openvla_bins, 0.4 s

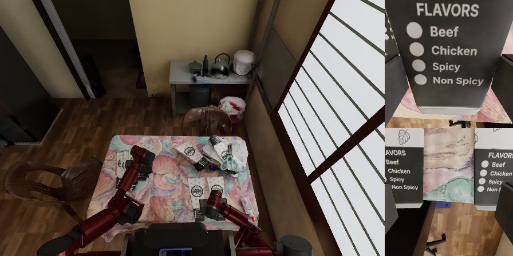R 109 491 1134, -2 62 78, 100 -4 6, 73. L -319 298 1208, -6 65 76, 100 0 8, 63. Camera 1258, 2 -64 -76

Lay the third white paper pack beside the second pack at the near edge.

128 128 128 128 128 128 235 172 162 139 136 118 130 195
